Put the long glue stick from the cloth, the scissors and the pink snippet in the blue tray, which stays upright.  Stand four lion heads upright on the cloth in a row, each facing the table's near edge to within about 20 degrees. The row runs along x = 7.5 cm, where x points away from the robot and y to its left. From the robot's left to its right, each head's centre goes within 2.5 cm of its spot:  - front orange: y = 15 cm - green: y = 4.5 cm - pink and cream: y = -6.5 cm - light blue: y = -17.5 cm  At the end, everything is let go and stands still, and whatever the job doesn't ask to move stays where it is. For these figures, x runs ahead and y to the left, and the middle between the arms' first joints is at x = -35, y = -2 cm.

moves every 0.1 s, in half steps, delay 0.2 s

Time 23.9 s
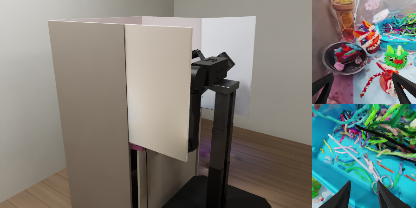C520 R463679749435575509533517593052e570654733 L455669664426539555560499580099e541679585

R535488395513532498526
R543498399511532495517
R533512416507534492523
R522522432504534492515
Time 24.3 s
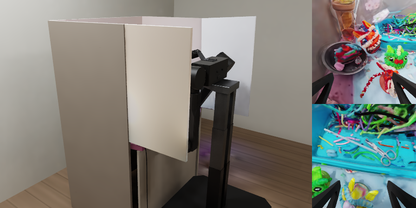C520 R472676732444575537558503581084e570664719 L455669664426539555560499580099e541679585

R506528464496530488509
R500542483487524482500e461484484
R501532504491516487500e475484503
R494504512501504494500
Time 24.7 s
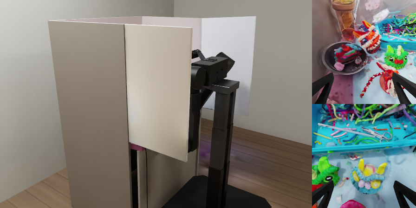C520 R475680721458579545575502566098e566666708 L455669664426539555560499580099e541679585

R498500507
R498500504
R498500504
R499500506
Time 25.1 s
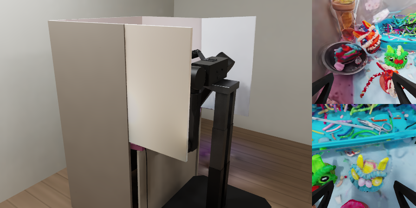C520 R475681722461580546576500565098e563665708 L455669664426539555560499580099e541679585

R499500506
hold
hold
hold
hold
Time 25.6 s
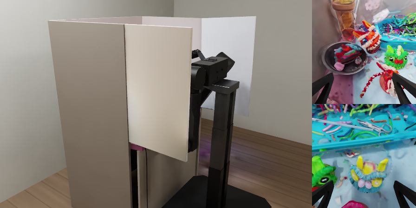C520 R474681723461580546576500565098e563664709 L455669664426539555560499580099e541679585

R500522507
R502544513496500498500
R503566515492502493500
R503570518494504492500
R506554508494504492500e501496512
R505544504494502495500e499494516
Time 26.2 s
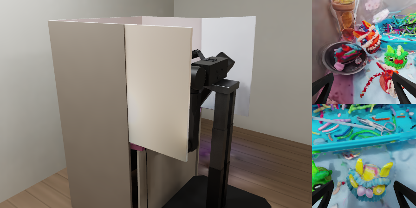C520 R473688726462580545576500565098e563664709 L455669664426539555560499580099e541679585

R496530508
R499518516500502497495
R504514505498502497495
R501502504500500500491
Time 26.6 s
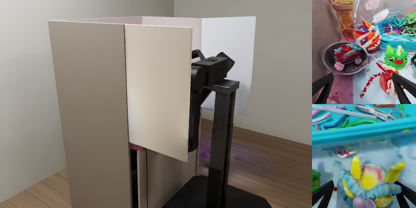C520 R473695726464582544576499565097e563664710 L455669664426539555560499580099e541679585

R500500503498500501491
R501500502498500501491
R501500502498502501491
R501500502500502500491
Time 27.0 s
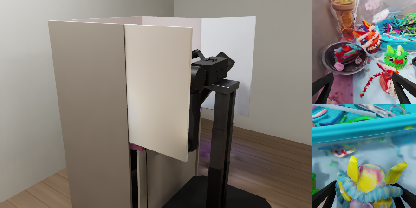C520 R473696726464583543576499565084e563664710 L455669664426539555560499580099e541679585

R500500500500500500491
R500498500500500500495
R500498500500500500495
R500482500500500500495
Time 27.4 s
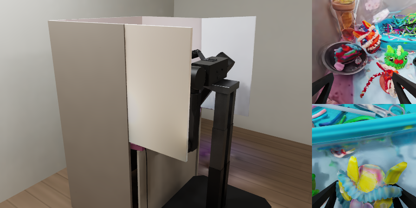C520 R473696726464583543576499565081e563664710 L455669664426539555560499580099e541679585

R500466500500500500505
R497456502
R494448505e490478537
R496464501e492482530
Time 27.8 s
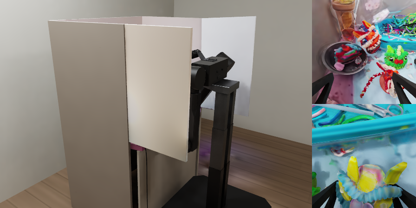C520 R474693727466584542577499564081e562663711 L455669664426539555560499580099e541679585

R494480502504496502500
R499498496
R501502494
R501502494
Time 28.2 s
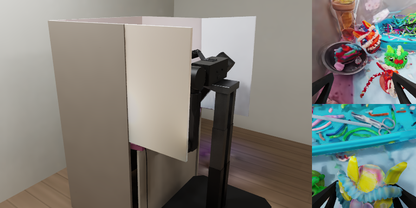C520 R473688728465583543577500564081e561661715 L455669664426539555560499580099e541679585

R501502494
R502500496
R500500497
hold
hold
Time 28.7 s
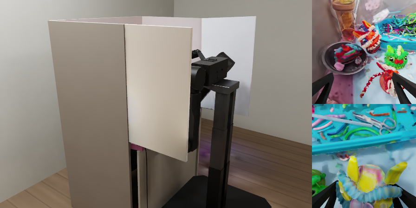C520 R473688727464583543576499565081e561661715 L455669664426539555560499580099e541679585

hold
R502502499e503502498
R502500496498496501500e508508494
R503500490494492502500e516516488
R506502488491490504500e525524480
R509502486489488505500e532530472
R514498485488484507500e537534466
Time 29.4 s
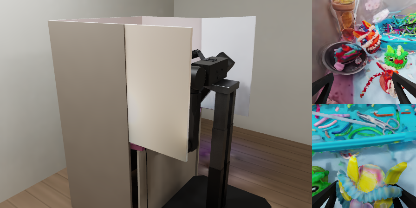C520 R473688726461584539572501569081e564663713 L455669664426539555560499580099e541679585

R519494489486484508500e543538461
R527490493487486509500e546538454
R533488498488486511500e548538447
R545490507493488510500e551536445
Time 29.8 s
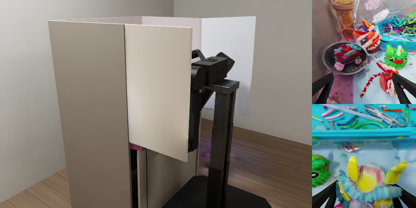C520 R476688725454584528562508578081e572669708 L455669664426539555560499580099e541679585

R557492518496492508500e555534443
R567496523498492507500e556530441
R574498527500494507500e555528440
R584502533504498502500e555524440
